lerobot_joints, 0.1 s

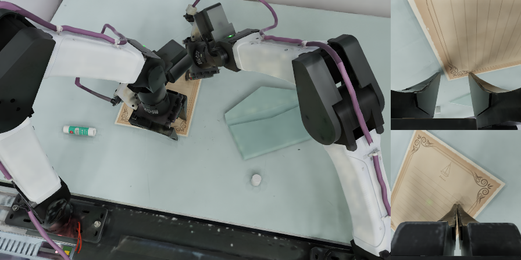R joints 42 138 104 -14 -8 17, 417 113 19, 41 55 -73, 54 -79 -29, 0. L joints -32 100 54 -37 -3 -112, 260 112 16, 14 -3 -99, 97 -18 14, 49. Camera -126 -5 689, 49 9 -87, 18 -98 0
{"right_j1.pos": 41.9, "right_j2.pos": 137.7, "right_j3.pos": 103.5, "right_j4.pos": -13.7, "right_j5.pos": -8.0, "right_j6.pos": 17.1, "right_grip.pos": 0, "left_j1.pos": -32.2, "left_j2.pos": 99.5, "left_j3.pos": 53.6, "left_j4.pos": -36.8, "left_j5.pos": -3.3, "left_j6.pos": -111.5, "left_grip.pos": 58}

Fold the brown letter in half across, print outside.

{"right_j1.pos": 41.7, "right_j2.pos": 139.4, "right_j3.pos": 104.1, "right_j4.pos": -14.3, "right_j5.pos": -8.0, "right_j6.pos": 16.7, "right_grip.pos": 0, "left_j1.pos": -32.3, "left_j2.pos": 100.2, "left_j3.pos": 53.0, "left_j4.pos": -36.5, "left_j5.pos": -3.3, "left_j6.pos": -111.7, "left_grip.pos": 59}
